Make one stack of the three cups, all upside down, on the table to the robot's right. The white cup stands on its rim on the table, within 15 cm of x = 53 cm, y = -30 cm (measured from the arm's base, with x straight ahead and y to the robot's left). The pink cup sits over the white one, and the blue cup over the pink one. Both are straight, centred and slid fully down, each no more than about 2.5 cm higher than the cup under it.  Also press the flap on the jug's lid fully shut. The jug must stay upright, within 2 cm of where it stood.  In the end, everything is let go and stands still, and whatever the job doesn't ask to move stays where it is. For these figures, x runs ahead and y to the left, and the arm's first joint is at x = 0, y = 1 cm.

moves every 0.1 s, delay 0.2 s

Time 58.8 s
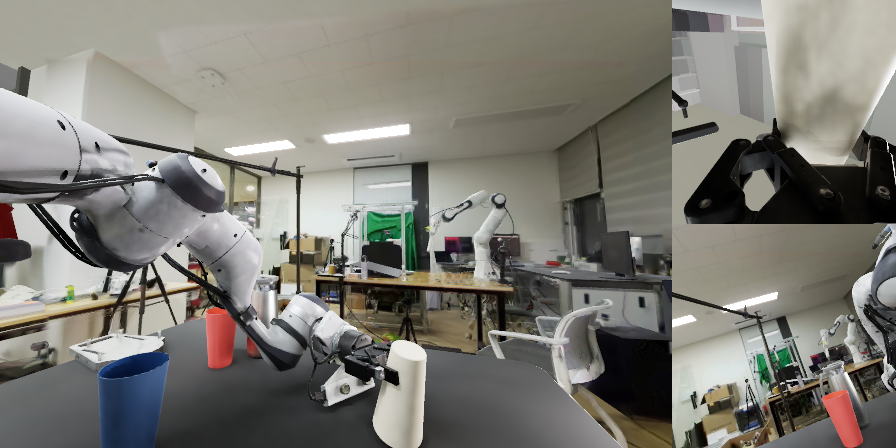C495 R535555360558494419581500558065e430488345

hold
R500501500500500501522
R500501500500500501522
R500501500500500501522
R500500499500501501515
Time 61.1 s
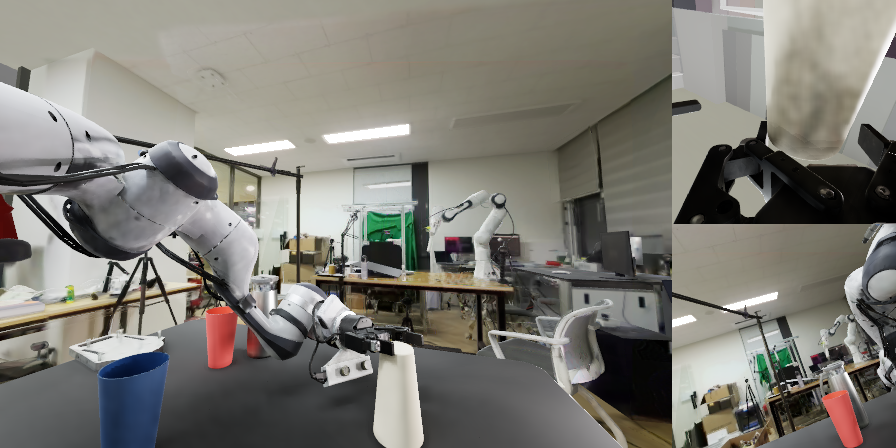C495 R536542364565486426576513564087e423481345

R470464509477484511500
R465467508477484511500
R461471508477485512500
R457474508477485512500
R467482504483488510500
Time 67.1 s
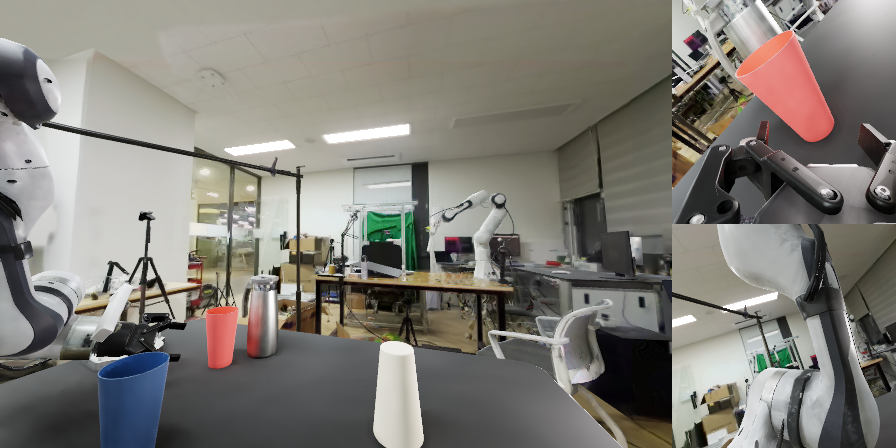C495 R402564415578524557539553425087e373446320

R494496498463485475500
R495496498478489485500
R495495498490493494500
R494495498496495498500
R494495497498496500500
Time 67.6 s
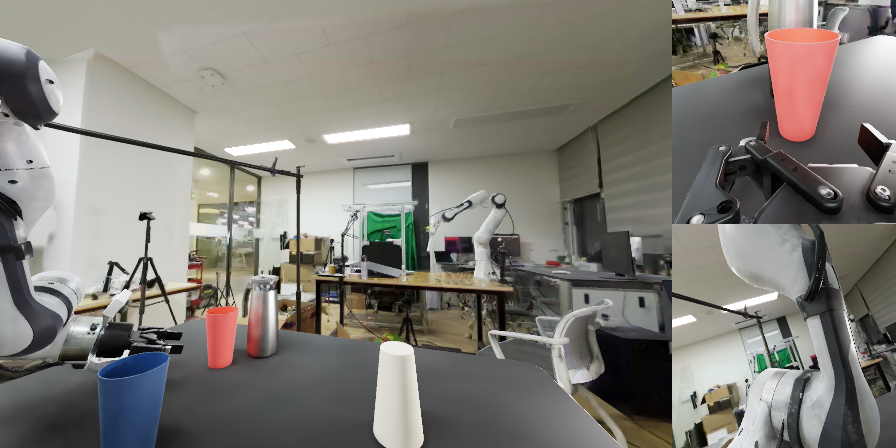C495 R402565415578525558559501419087e373446320

R494495497499496501500
R497495497
R499495496
R501496497
R501499498
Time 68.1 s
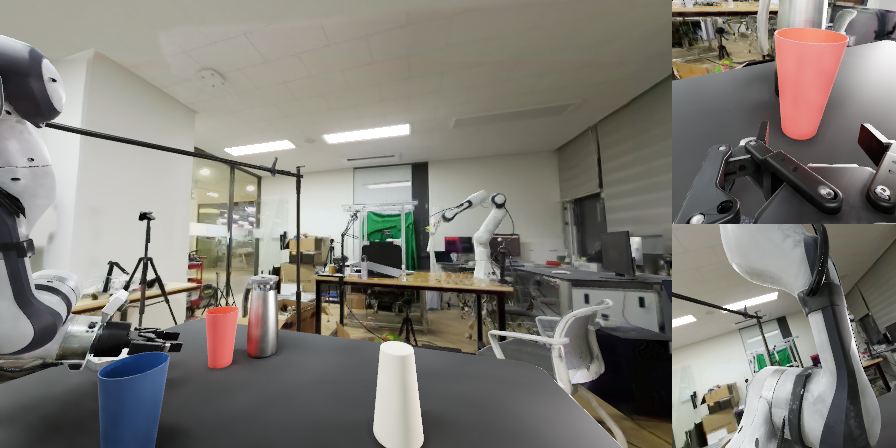C495 R401564415576526560562499422087e374444320

R500501499
R500502500
R500502500
R500502501
R500502501
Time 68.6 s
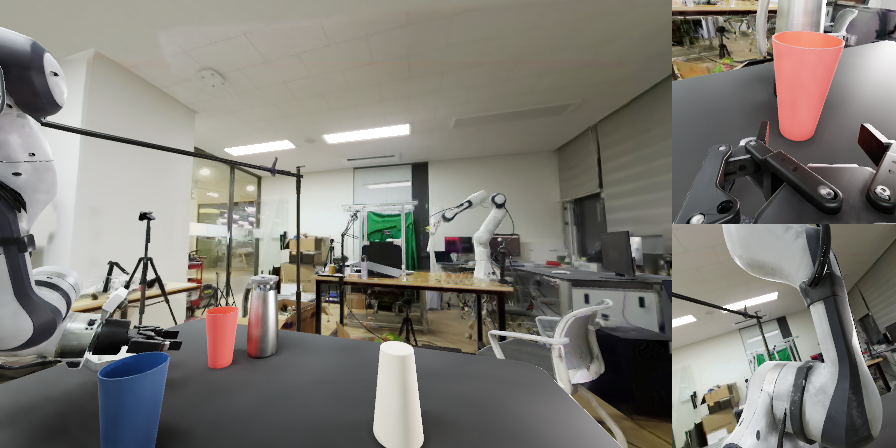C495 R401563414576526560562499422087e375443320

R499502501
R499502501
R500502501
R500502501
R505505505
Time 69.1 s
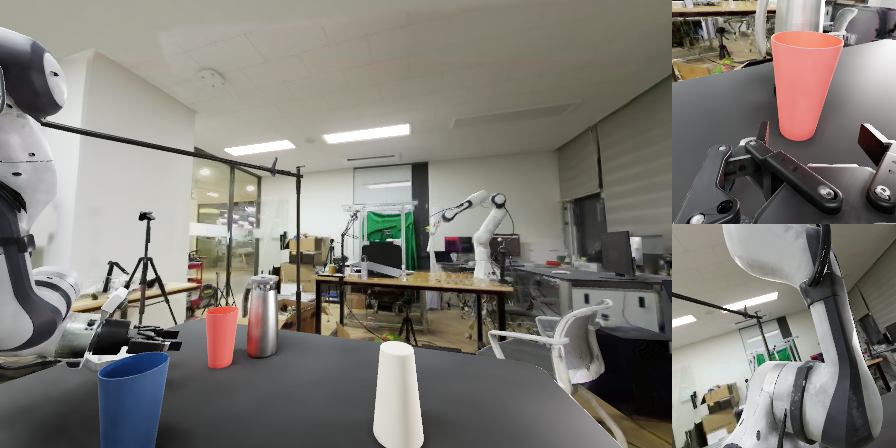C495 R401563414576526560562500422087e375443320

R510507509
R521513517
R529518525
R524516523
R525518526
R523518527
R519516525
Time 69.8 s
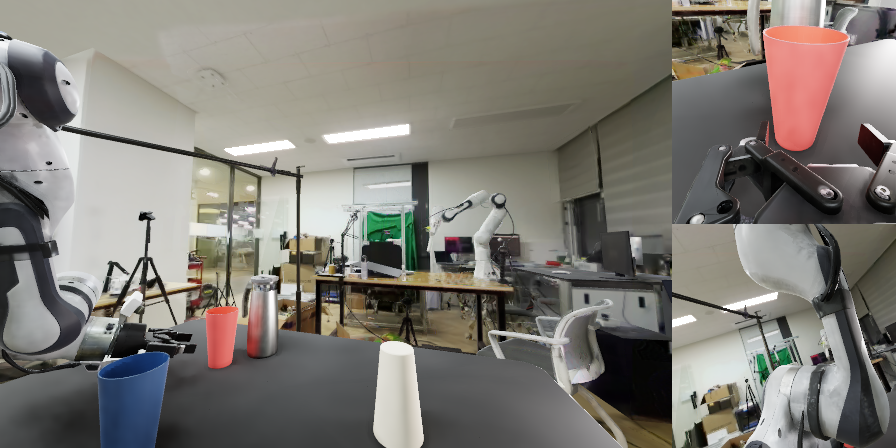C495 R410567419576526560562499421087e378446324

R518515524
R515514522
R513512521
R511511519
R506508516
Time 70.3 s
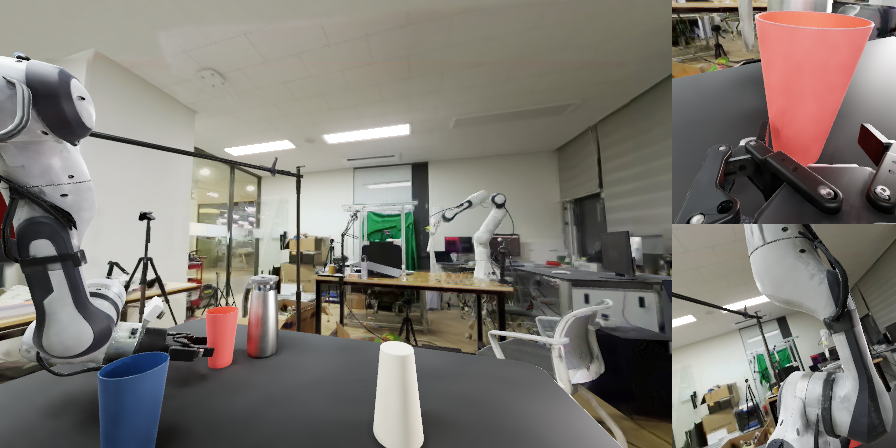C495 R418571425576526559562499421087e380451328

R505507514
R504506513
R505506513
R506507514
R506507513
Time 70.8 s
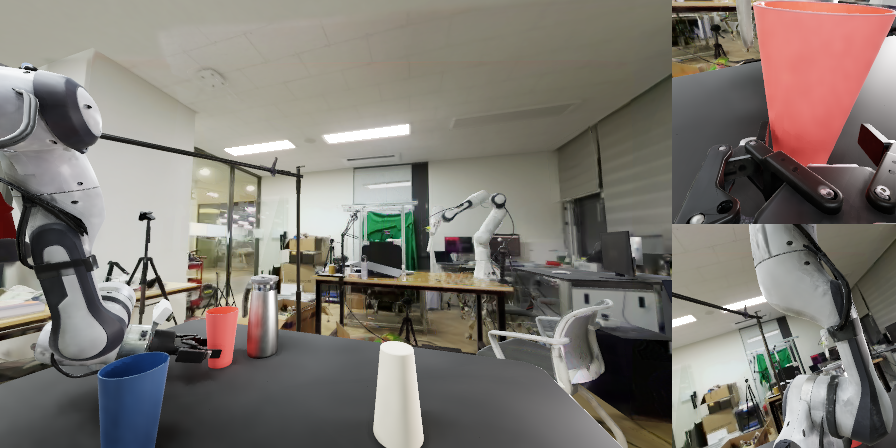C495 R420573427576526559562499421087e381453330

R506507513
R504505511
R502504510
R500503509
R499503508
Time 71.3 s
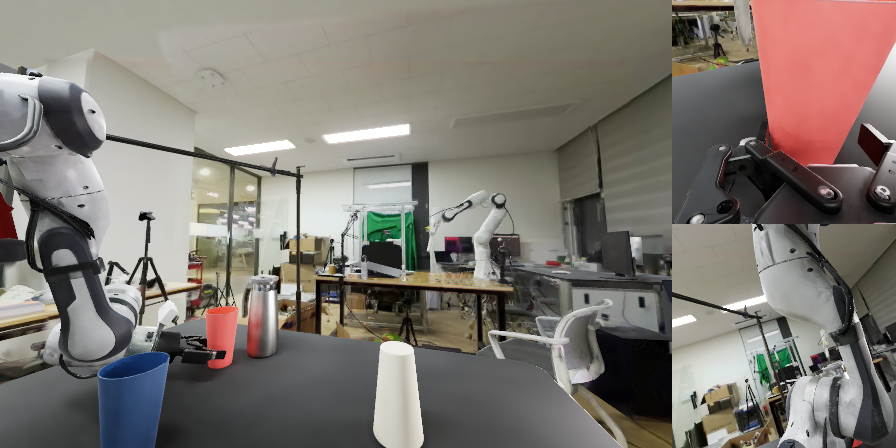C495 R422574429576526559562499421087e382455331

R499502508
R500502507
R500502506
R500502504
R499501503
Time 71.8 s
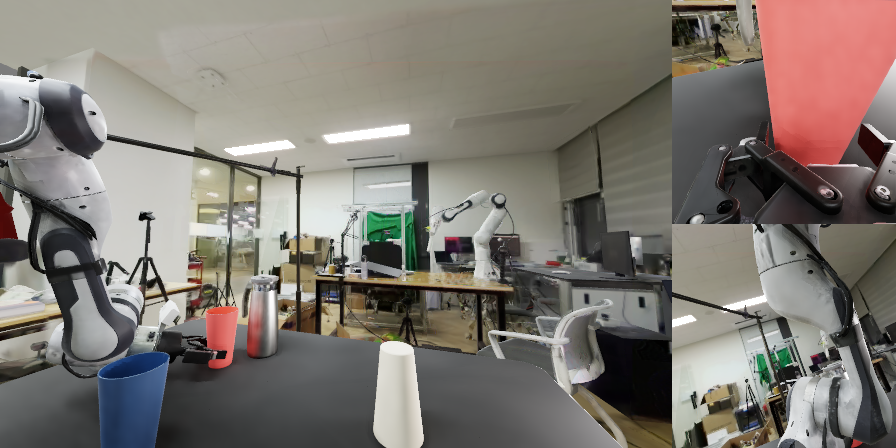C495 R422575430576526560562500421087e382456331

hold
hold
hold
hold
hold
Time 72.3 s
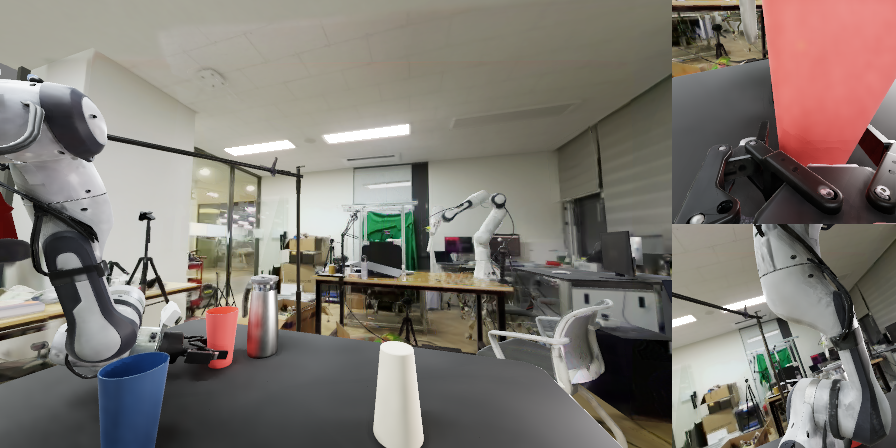C495 R422575432575526560562500422087e382457332

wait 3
R501499498
R501500498
R501500498500501500460
R501500498500501500460
R501500498500501500460
R501500498500501500460
R501500498500501500460
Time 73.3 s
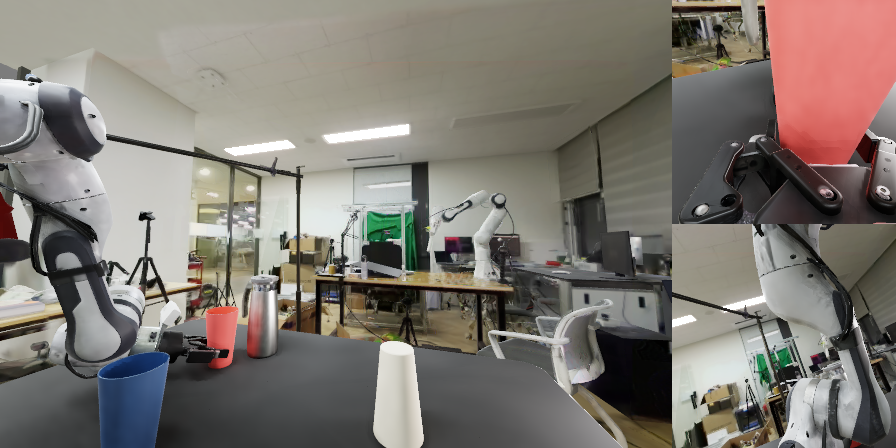C495 R422575432575526560562500422066e381457331

R501500498500501500460
R501500498500501500460
R501500498
R501500498
R501500498
R501500498
R501495498
R500490498
R500479499
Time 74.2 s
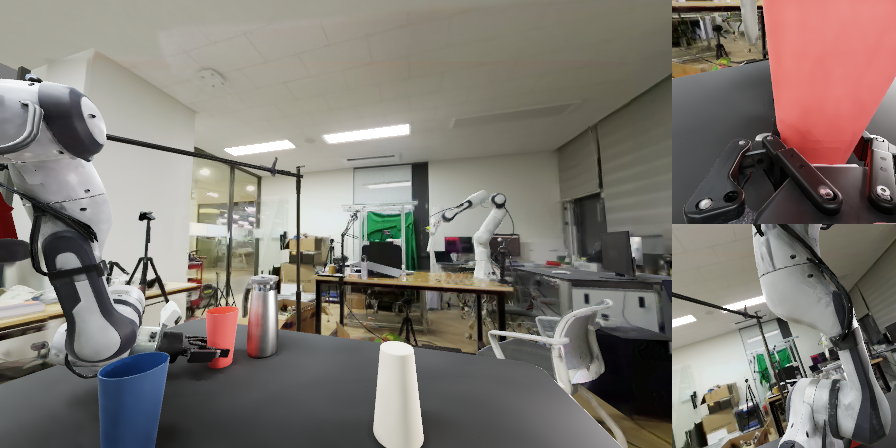C495 R422575431576526560562500422066e382456331

R500468499
R502457496508501499490
R504451491516503499490
R507449485522504499490
R509451481526504500490
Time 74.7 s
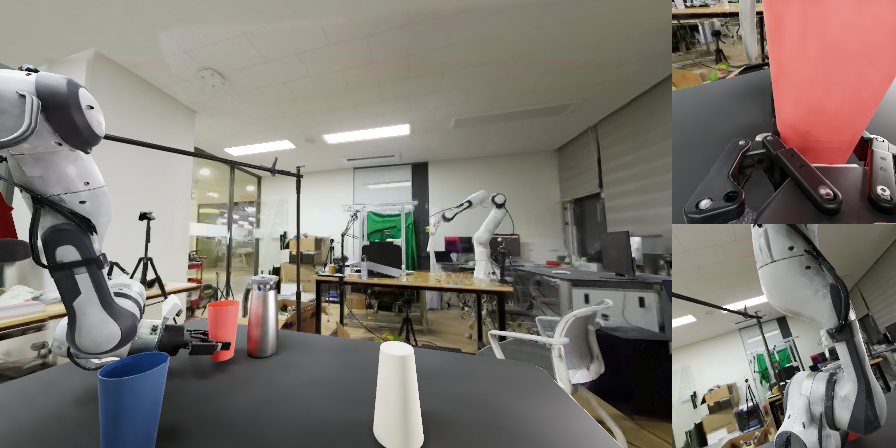C495 R423569432577523560561502421066e381453330

R513452478528504500490
R517451477529504500460
R522450477530504501460
R526450477530504501460
R529450477530504501464
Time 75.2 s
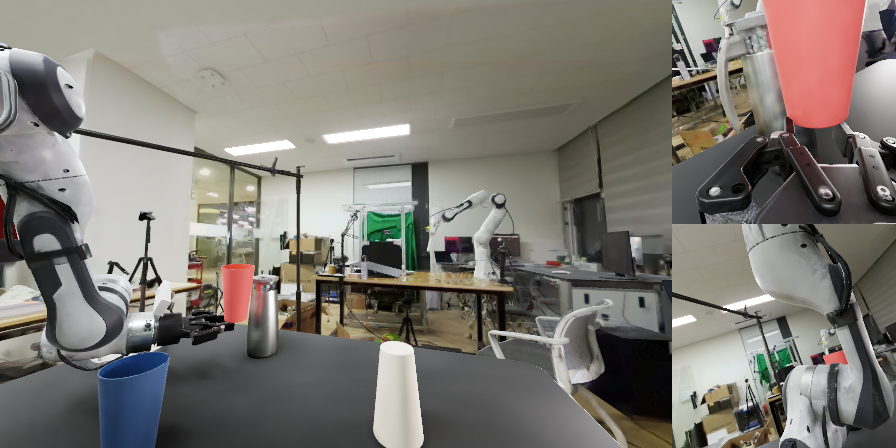C495 R428553425581502558556526421040e377449325

R531450477529503501473
R534451476529503501482
R535452476529503501491
R537454476530503501500
R538455476530503501500
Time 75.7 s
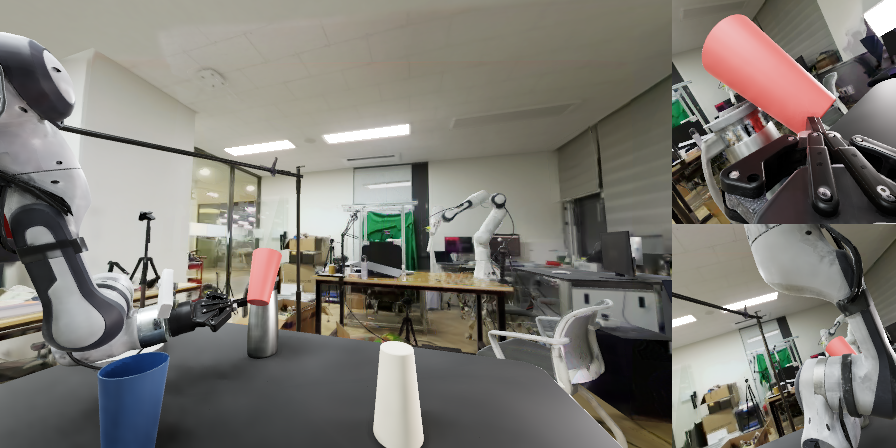C495 R441537417585481550552551432000e376446323

R539457476530503500500
R540458477529503500500
R538463478528502500500e514491504
R537467480526502500500
R531475484522501501500
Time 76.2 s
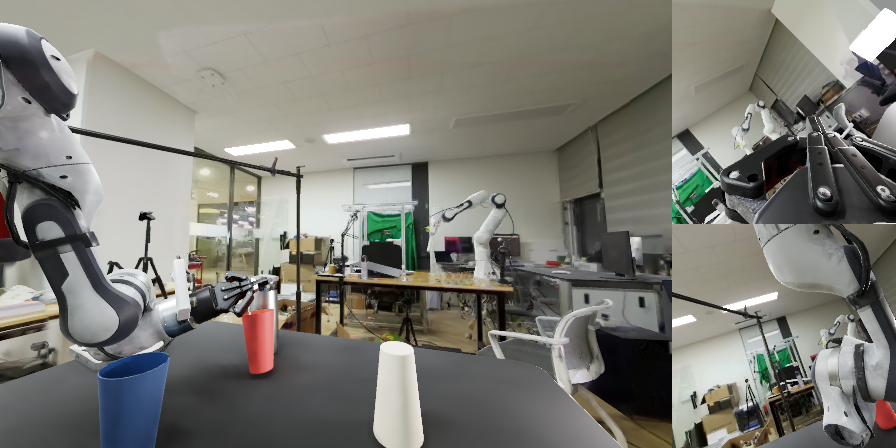C495 R457521408587463534550571450000e378445323

R533477484521501501500
R534476484522501501500
R530479485520501500500
R532480485521502500500
R534482484523502499500
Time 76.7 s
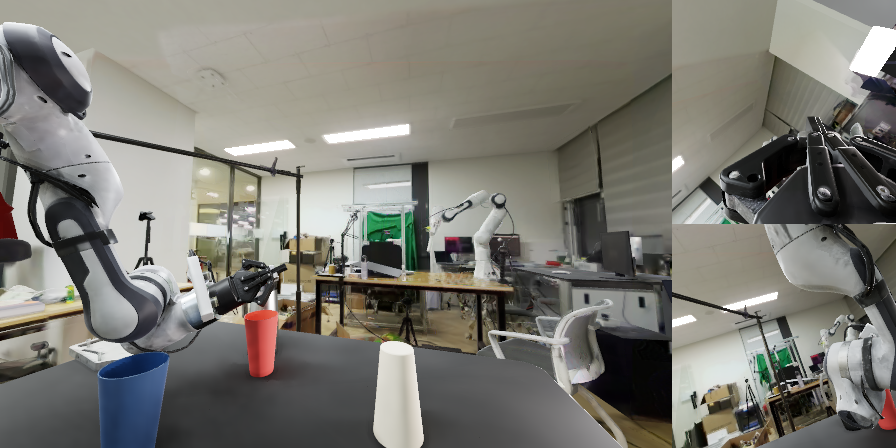C495 R471512401587454520550581469000e382444326

R530485487520501499500
R532487488521501498500
R534488487523502498500
R529491491521501498500
R532493491522501496500
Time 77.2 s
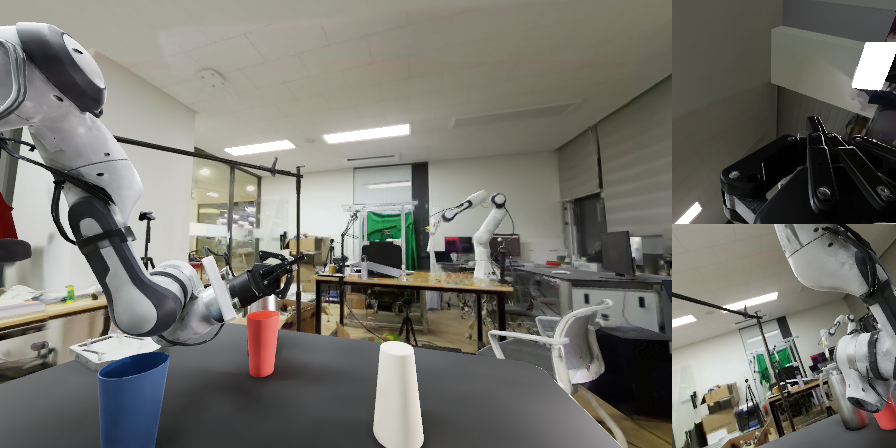C495 R485506391587450503550586488000e387444328

R534495489523501495500
R529496492520501495500
R532498491521501495500
R534500489523502494500
R528500493519501495500
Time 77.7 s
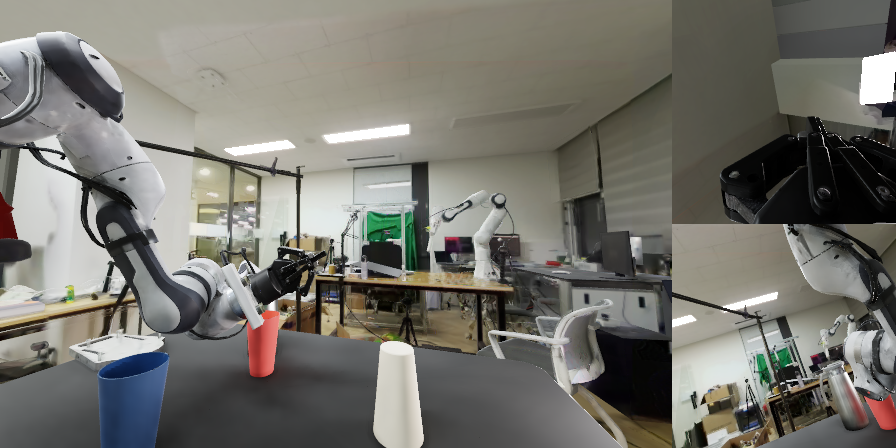C495 R496504385585449489552585505000e392446332

R531502492520501494500
R534503489523501494500
R526503493519501495500
R530504492521501494500
R533506491523501494500
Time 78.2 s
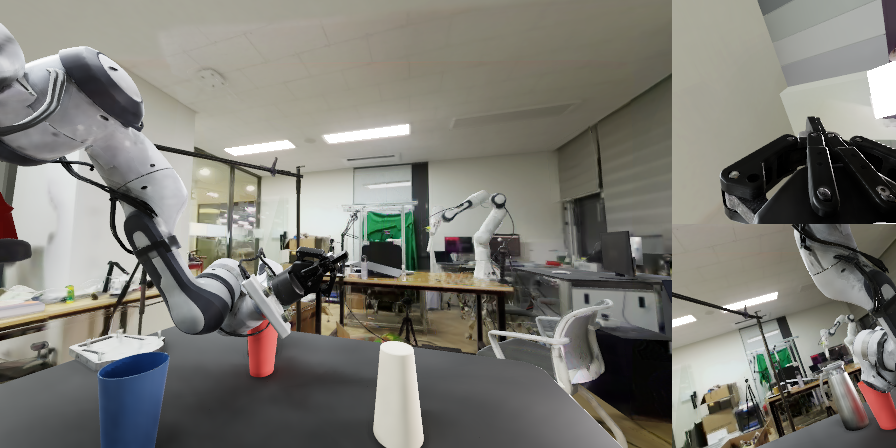C495 R508504377582450473556579523000e398450336

R537509489526502493500
R539511488527502493500
R530509495521501494500
R527510498520500494500
R524511499520500495500
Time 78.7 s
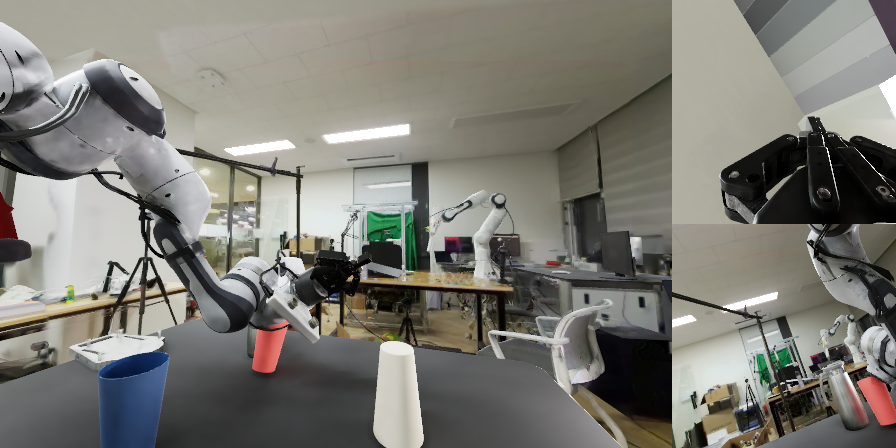C495 R520506369576455453564565541000e406454339

R521511500518500495500
R521510501518500495500
R520509502517500495500
R518509503516499496500
R517508503514499496500
